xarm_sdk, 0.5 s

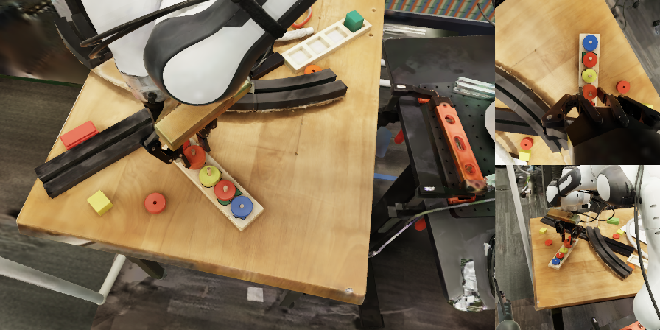R 620 93 49, -17 15 -97, 71 70 -2, 37. Camera 525 410 634, 1 -45 -89, -100 -1 0
arm.set_servo_cartesian([619.6, 92.7, 48.9, -178.9, -13.4, 134.1])
arm.set_gripper_position(380)

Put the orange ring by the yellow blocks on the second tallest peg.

arm.set_servo_cartesian([617.2, 95.3, 45.9, -179.8, -13.8, 135.3])
arm.set_gripper_position(0)
